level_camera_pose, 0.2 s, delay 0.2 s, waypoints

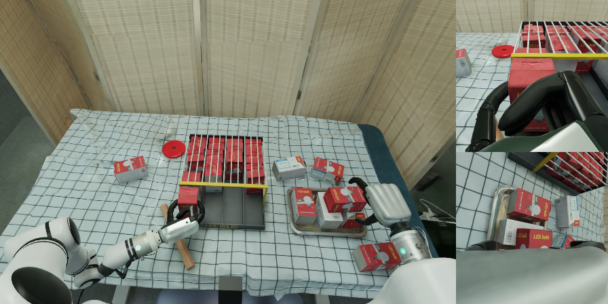R 371 646 390, -44 78 44, -12 -53 84, 96, tips -16 72 137, -24 156 139, -30 84 91, -39 83 66, -55 82 58. L -111 716 424, 4 26 96, 100 -1 -4, 56, tips 1 85 130, 17 133 149, 20 81 84, 34 84 73, 49 86 63. Camera 827, 1 75 66, 100 -2 0
R593661348456578544488447584096t500500500i500500500m500500500r500500500l500500500 L472679356504526596600499496056t500500500i500500500m500500500r500500500l500500500

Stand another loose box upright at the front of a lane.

L473682356504526597600500496045t500499501
